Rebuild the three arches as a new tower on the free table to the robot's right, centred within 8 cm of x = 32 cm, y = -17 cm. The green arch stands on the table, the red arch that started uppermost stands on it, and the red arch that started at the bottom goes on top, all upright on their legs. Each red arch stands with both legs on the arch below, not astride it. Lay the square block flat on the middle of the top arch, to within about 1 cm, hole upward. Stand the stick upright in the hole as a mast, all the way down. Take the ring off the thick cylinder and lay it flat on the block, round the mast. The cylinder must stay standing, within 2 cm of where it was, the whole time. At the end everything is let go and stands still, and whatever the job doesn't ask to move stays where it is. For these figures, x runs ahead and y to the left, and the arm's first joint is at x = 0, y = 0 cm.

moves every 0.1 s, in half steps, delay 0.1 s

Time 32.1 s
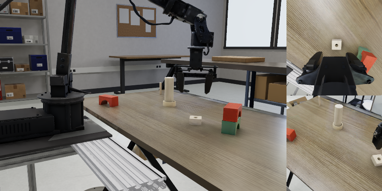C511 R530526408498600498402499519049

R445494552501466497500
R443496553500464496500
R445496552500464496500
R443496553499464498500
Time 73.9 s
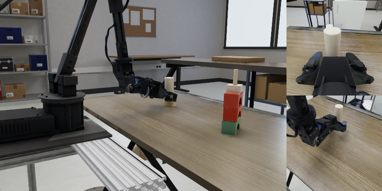C511 R521537452576529558439500579050

R502512508
R502512508
R503512510
R503508505
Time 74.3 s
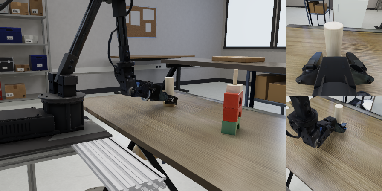C511 R522539453575529559438500579050

R502504503500498500478
R501502502500498500478
R501500502500498500487
R501500502502500499490
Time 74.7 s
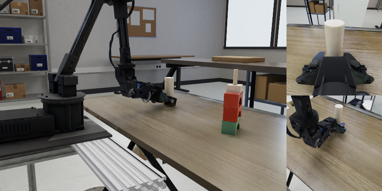C511 R522540454575529559438500579039

R501498502502500499490
R500500500500500500490
hold
hold
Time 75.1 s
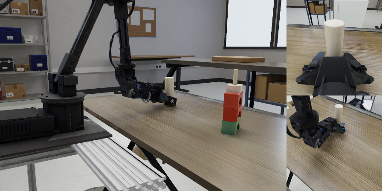C511 R522540454575528559438500579039

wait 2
R496476498
R493450495499500498490
R494434497
R495432499
R498430501501498495490
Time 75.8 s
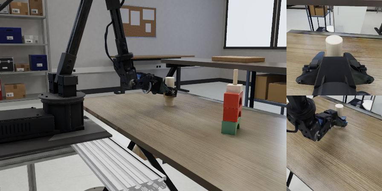C511 R522532454576527559438500579039

R501426502503498494490
R498428501
R497430499
R503434485498504497490
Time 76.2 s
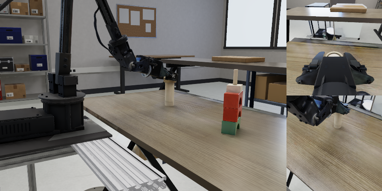C511 R522520453576527559439500579039

R511440471499510498490
R521454456500516500490
R525470444498520501490
R529478435498522501490
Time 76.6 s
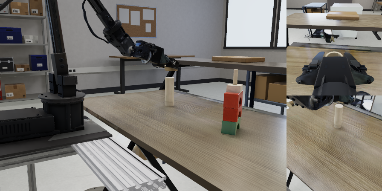C511 R523511449578530555443500582039

R531478429499524498490
R534474430501526497490
R535472432501526497490
R535474432501526497490
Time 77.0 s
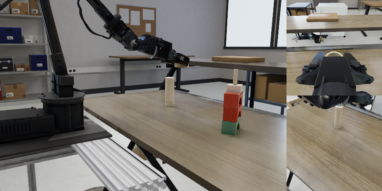C511 R530508436586530541457500590039

R533478428501526497490
R532482427499526498490
R532480427501526497490
R532484427500526500490
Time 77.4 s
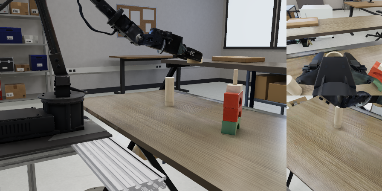C511 R536504424592529526473500596039

R532490427499526503490
R532490427498524501490
R532486427498524501490
R529488426499524503490
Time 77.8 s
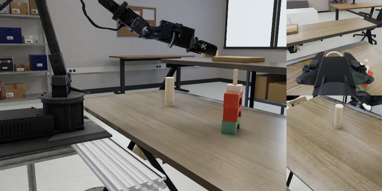C511 R544499408596527509491500600039

R529494426499524503490
R529504426499524503490
R528512429499520503490
R517514453499512503490
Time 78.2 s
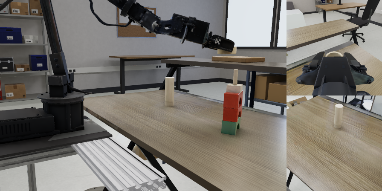C511 R549498397596528496504499600039

R506530474499508503490
R499540487
R498546488499504503490
R497538490
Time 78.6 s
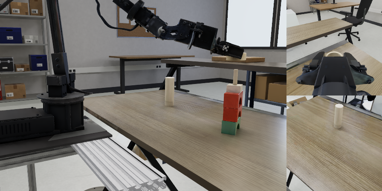C511 R551502392596528492509499600039

R497534495
R496528498
R496528498
R496526498
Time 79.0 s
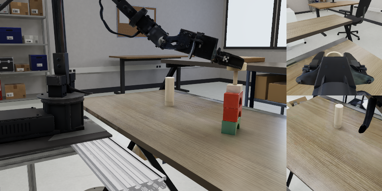C511 R552507391596528491510499600039

R495524499
R495524499
R496524498
R496518498
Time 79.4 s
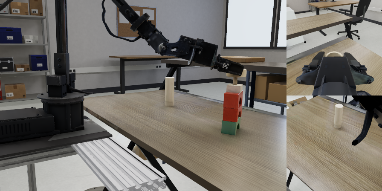C511 R552510391596528491510499600039

R495512499
R495506499
R496506498
R496506498
R496506498
R497504499
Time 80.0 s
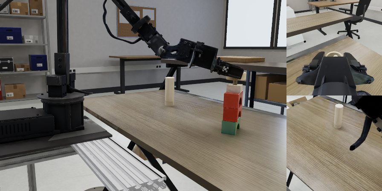C511 R552512391595529491510499600039

hold
hold
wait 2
R497506499
R497512499499500498490
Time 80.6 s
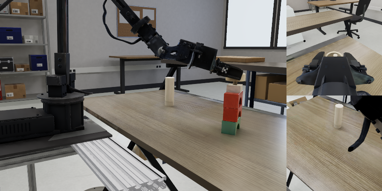C511 R551512391595529491510499600039

R499512498
R500508500
R500504500
R500502500498500501514
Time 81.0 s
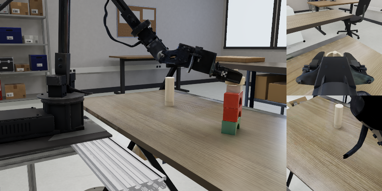C511 R551514391595528491510500600039

R500502500500500500512
R501502502500498500509
hold
hold
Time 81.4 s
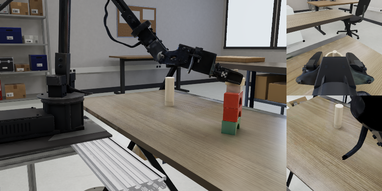C511 R551514391595528490510500599050

hold
hold
hold
hold
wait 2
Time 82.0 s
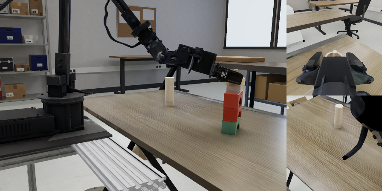C511 R551514391595528490510501600050

R478484501
R455470503
R454468504
R465468504
R471480503
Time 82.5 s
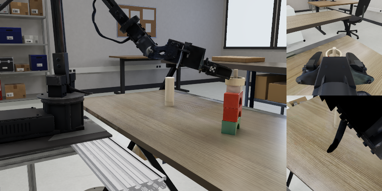C511 R545511391595528491510501600050

R478484501
R480486502
R485488502
R485490502
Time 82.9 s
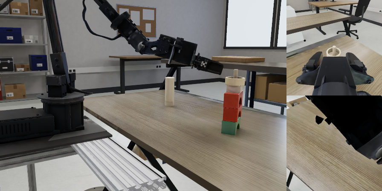C511 R540509391596528491510501600050

R485490502
R485490502
R489490502
R494494501
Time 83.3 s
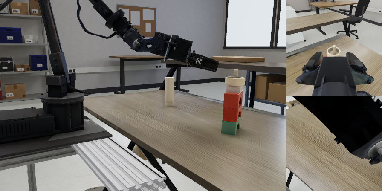C511 R538508392596528491510501600050

R496496500
R496498500
hold
hold
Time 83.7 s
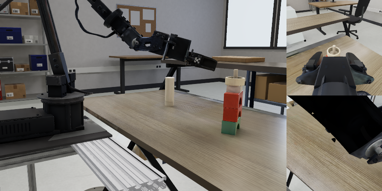C511 R538507392596528491510501600050

hold
hold
hold
hold
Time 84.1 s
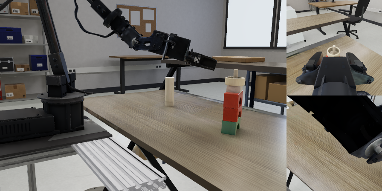C511 R538507392596528491510501600050

hold
hold
hold
hold
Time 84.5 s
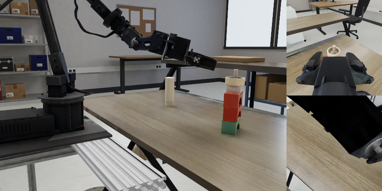C511 R537507392596528491510501600050

hold
hold
hold
hold
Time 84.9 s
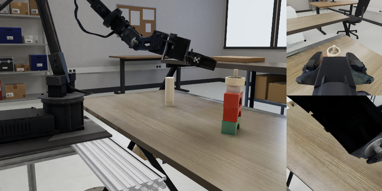C511 R537507392595528491510501600050

hold
hold
hold
hold
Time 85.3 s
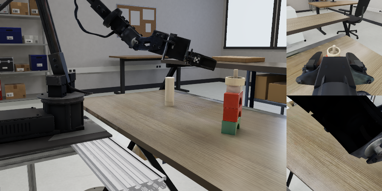C511 R537507392595528491509501600050

done
